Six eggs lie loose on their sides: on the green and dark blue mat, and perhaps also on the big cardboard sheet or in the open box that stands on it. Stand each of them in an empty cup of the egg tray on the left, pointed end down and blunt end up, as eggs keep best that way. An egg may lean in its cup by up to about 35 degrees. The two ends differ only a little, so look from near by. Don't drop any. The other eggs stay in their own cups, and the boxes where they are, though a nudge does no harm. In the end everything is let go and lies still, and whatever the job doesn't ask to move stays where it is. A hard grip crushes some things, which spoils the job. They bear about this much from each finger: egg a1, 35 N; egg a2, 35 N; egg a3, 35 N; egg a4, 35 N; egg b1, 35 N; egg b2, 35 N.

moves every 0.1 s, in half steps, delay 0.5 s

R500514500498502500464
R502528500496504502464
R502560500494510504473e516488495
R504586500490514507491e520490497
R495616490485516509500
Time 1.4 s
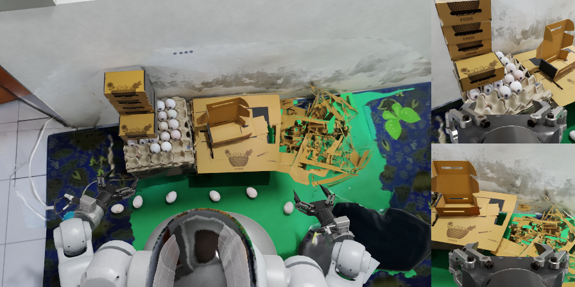C572 R582773298488561578598493520097e564737156 L422777311528559576595496469097e422739169

R497628490482520507500
R495634482482524507500e487518511
R494632478482526507500e491514509
R492634469480526505500
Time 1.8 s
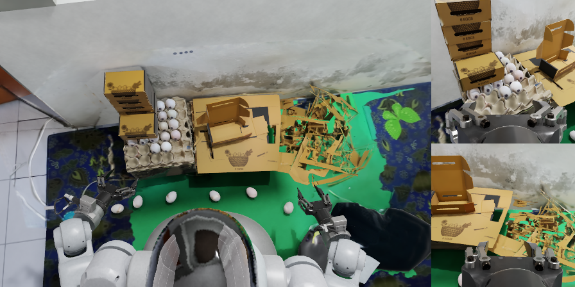C572 R583781299492563577599495515062e564737156 L422777311528559576595496469097e422739169

R492632469482528503500
R491632463480532501500e459528519
R491630457480532501500e468526522
R489614459480526501500
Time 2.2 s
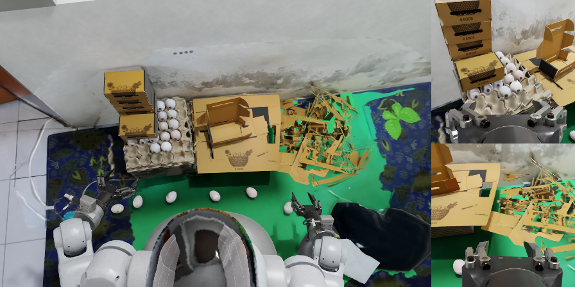C572 R585805297501571570600499499062e562740159 L422777311528559576595496469097e422739169

R491602463480526499500
R492570475484520499500e486524525
R489548483486514503500e511516517
R497522492492504501500
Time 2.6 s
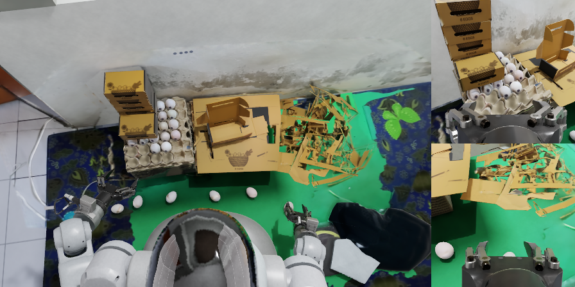C572 R585831290515580558598498478062e555746162 L422777311528559576595496469097e422739169

R498506502
hold
hold
hold
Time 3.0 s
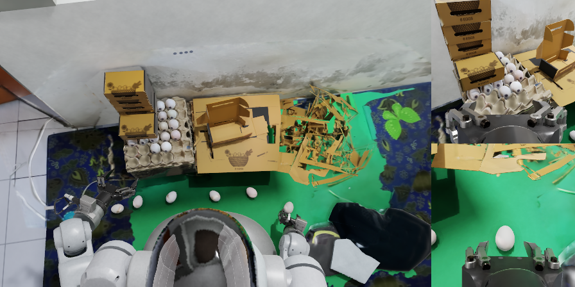C572 R584848284524586545593494463062e549751167 L422777311528559576595496469097e422739169

R500510504
R501520510
R503538520e544516521
R508550525e558520530
R512548521
R509540519
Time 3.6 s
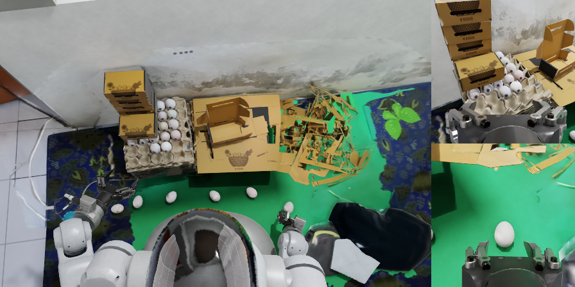C572 R584850284524587543592493462062e552752168 L422777311528559576595496469097e422739169

R505526512e542506519
R503516508e551500512
R504508504500496498494
R500504504500498500494
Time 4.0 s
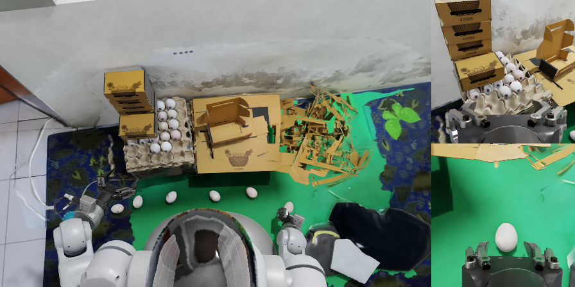C572 R585858288524587543592493461062e558755172 L422777311528559576595496469097e422739169

R500502504500500500487e524496504
R498500504500500500487e524496504
R502498502500498498487
R500498502500498500487
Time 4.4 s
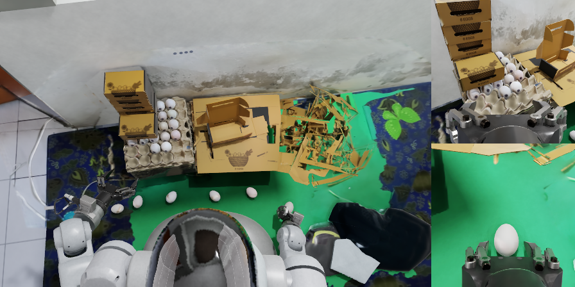C572 R586863290524587542592493462061e565756176 L422777311528559576595496469097e422739169

R500498502500500500490
R500500502500500500493
R500500502500500500494
R500500502500500500494
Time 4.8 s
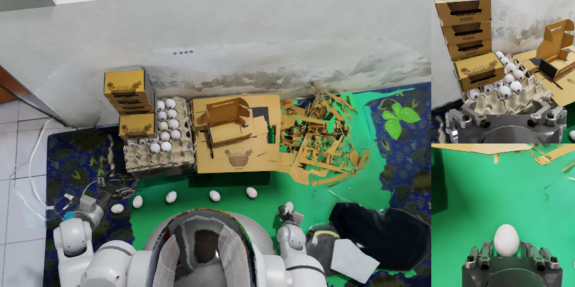C572 R586863290524587542592493462047e568756177 L422777311528559576595496469097e422739169

R498486498500498500504
R498474494
R496464498507478487500e561464479
R494458504512458477500e591450481
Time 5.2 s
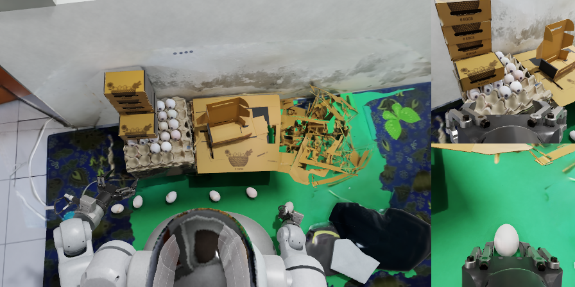C572 R586863290524587542592493462042e569755176 L422777311528559576595496469097e422739169

R475446514514438467500
R456432531517428463500
R437422543519424462500
R433422541521424460500
R425422544523426460500
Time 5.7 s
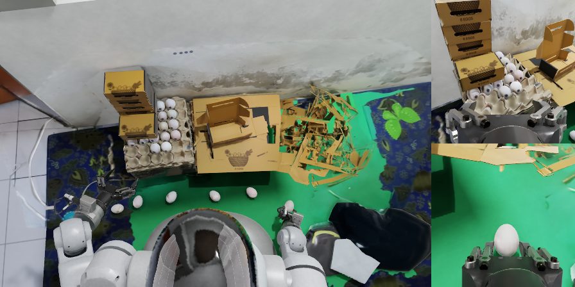C572 R585858291524584548595489471042e575752174 L422777311528559576595496469097e422739169

R421424542523426460500
R419422544527428462500
R417422544529428462500e562470552
R415430538529428462500e552476554
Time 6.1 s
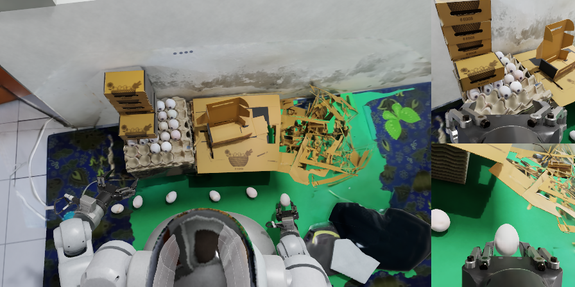C572 R577844297517570569592463516042e594741175 L422777311528559576595496469097e422739169

R413430541533428461500
R413434539535430461500
R410440535535432461500
R406448531539434461500
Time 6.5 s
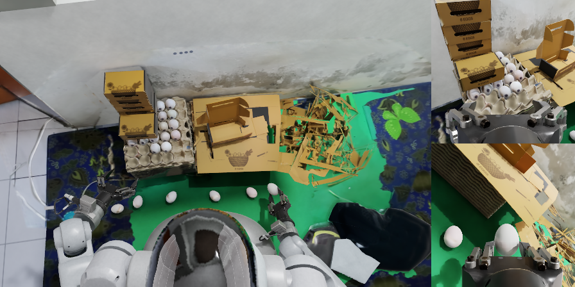C572 R561828305494554584559434546042e610734185 L422777311528559576595496469097e422739169

R406454531541436463500
R404468527544438465500
R402474527548440466500
R396480528550440468500e472556562
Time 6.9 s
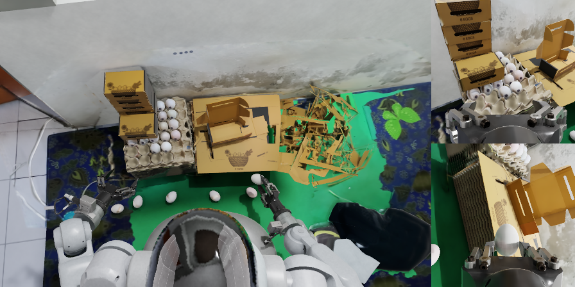C572 R544815313463538585511411545042e619730196 L422777311528559576595496469097e422739169

R392484528552440470500
R390488530552442472500
R386492528550442470500
R383496525550442470500
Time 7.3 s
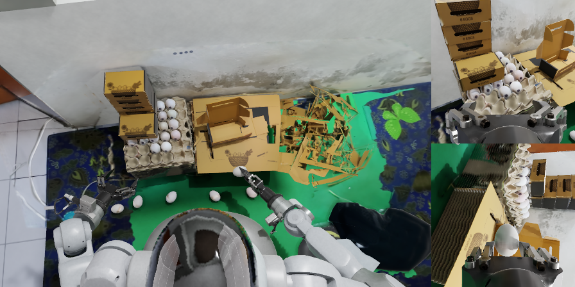C572 R525806319434527570471405509042e620734210 L422777311528559576595496469097e422739169

R381494525552440472500
R377502523550438470500
R376504525550438468500
R373506521550438468500
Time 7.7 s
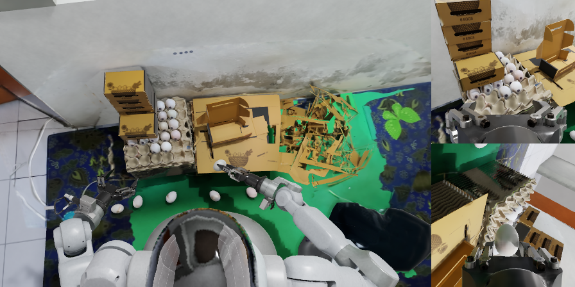C572 R504803325414523545457420458042e614744226 L422777311528559576595496469097e422739169

R371510520548438468500
R381516515544444471500
R389516512540450473500
R420518504527464480500
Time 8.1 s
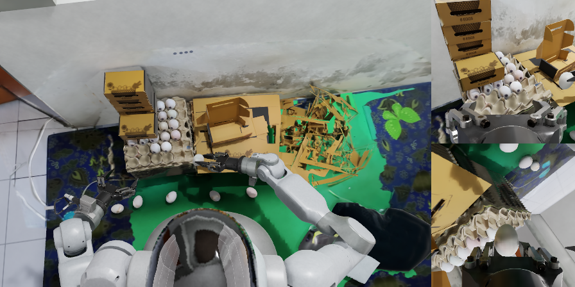C572 R482803332407533515470454416042e604749252 L422777311528559576595496469097e422739169

R444510500517476487500
R478510500508488493500e477472536
R492504499e495478520
R502506502
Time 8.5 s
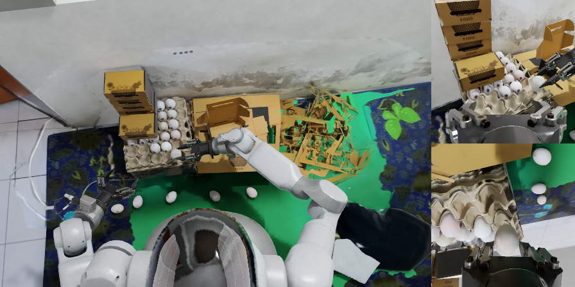C572 R460805338415552492503490401042e587745279 L422777311528559576595496469097e422739169

R502506500
hold
hold
hold
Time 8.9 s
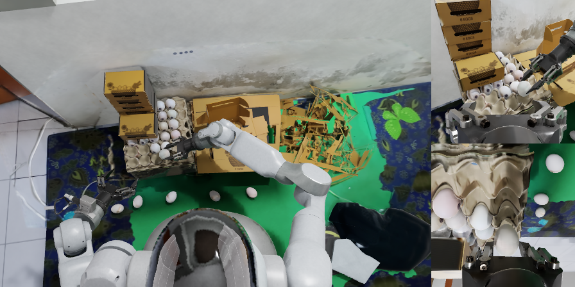C572 R450805339421560486518500402042e576739290 L422777311528559576595496469097e422739169

hold
R498508498
R498516496
R498530496
R498540496e492494507
R500540496e493490511
R504536498
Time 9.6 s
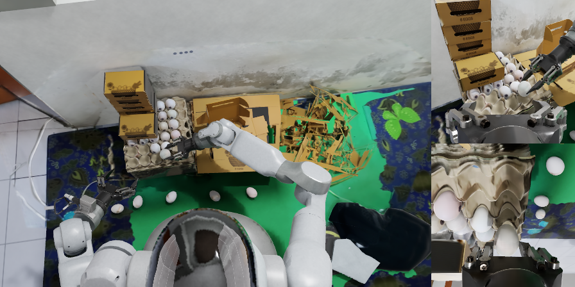C572 R450806339421560486518500402042e576738291 L422777311528559576595496469097e422739169

R502522500
R498512500
R498506498502500498514
R498506496502500498508
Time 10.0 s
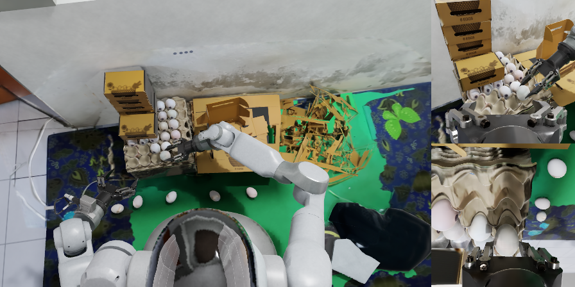C572 R450812339421559486517500402042e575739291 L422777311528559576595496469097e422739169

R500504496500500500505
R502504498e500492506
Re500490506
hold
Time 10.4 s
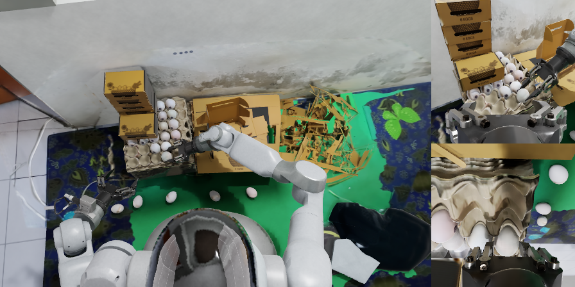C572 R450816339421560486517500402043e574738292 L422777311528559576595496469097e422739169

hold
hold
hold
R506488500
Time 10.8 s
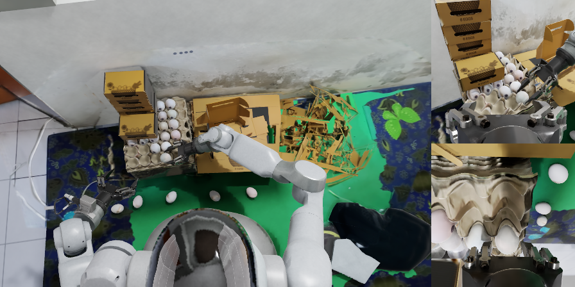C572 R449816338421560486517500402050e574738292 L422777311528559576595496469097e422739169

R512474501
R528454502500504498500
R540440499500510496500
R576466476498518494512
R607498450493524490512
R625528431489526487509
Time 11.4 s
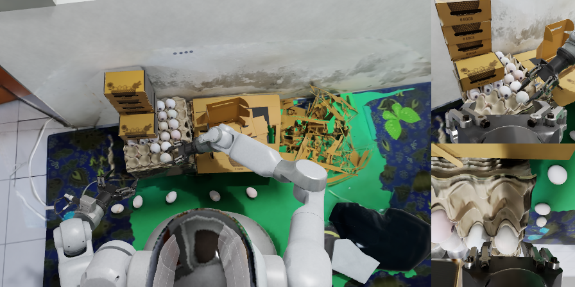C572 R450815338421560486518500402050e576737292 L422777311528559576595496469097e422739169

R621530431491524489500
R619534433493526488500
R621540433491526487500
R619542433491526485500
